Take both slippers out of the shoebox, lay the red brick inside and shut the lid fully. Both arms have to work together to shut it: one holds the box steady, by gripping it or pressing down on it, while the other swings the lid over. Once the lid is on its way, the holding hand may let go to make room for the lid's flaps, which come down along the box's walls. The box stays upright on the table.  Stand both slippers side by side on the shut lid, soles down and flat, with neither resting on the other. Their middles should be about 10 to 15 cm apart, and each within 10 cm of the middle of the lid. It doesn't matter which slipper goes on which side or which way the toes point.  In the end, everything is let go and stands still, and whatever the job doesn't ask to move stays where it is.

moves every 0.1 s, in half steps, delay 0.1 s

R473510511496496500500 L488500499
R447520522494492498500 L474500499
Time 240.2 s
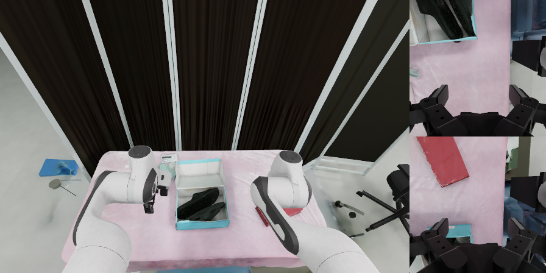C545 R572716358501600498500498400085e574630242 L450715360500600499496499400085e448629242

R423530530490488498500 L462500498
R429528529492490500500 L462500498
R422532534490490500493 L458500498
R420532536490490500493 L456500496
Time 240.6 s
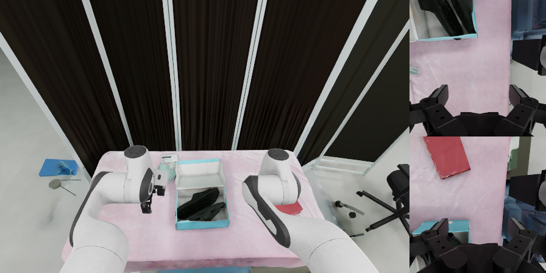C545 R565719361502600495506495400084e573627247 L447715360500600499498499400085e448629242

R412534540490490500495 L452500496
R426528535492494500500 L460500496
R422530534492494498500 L458500496
R420532536490492498500 L456500496
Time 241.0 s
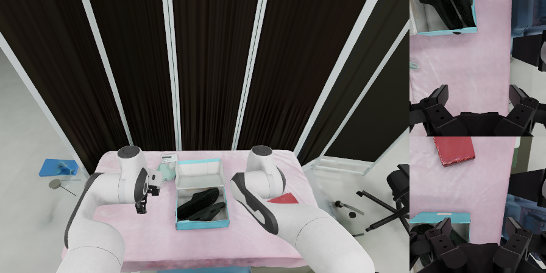C545 R555723365504600491512491401078e573624258 L442715360500600499498499400085e448629242

R410534538490490500500 L450500496
R424528533492494500500 L458500496
R422532534492494500493 L458500498
R418532536490492500493 L456500498
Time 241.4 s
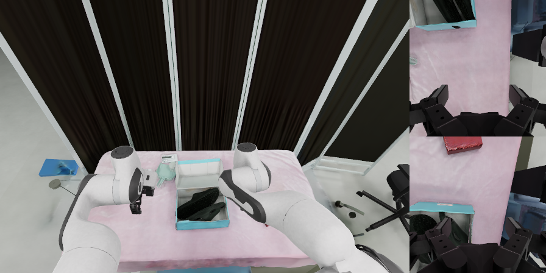C545 R544727369506599487518486402077e571622269 L437715360500600499498499400085e448630242

R410536538490490500495 L452500498
R424530533492494500500 L460502498
R422532532490494498500 L470502501
R420534534490492498500 L482502501
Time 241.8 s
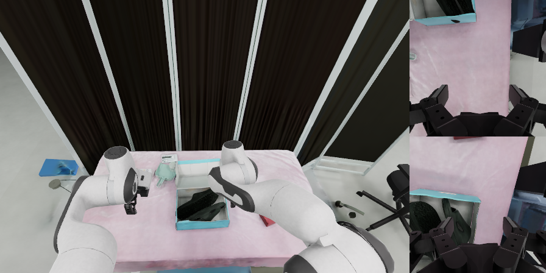C545 R534731373507598484523482404071e569622280 L432714359501600499498499400085e449630242

R412536538490490496500 L486502501
R430530531490492496500 L488502501
R430532531490492494494 L488502501
R428532533488490493494 L490502502
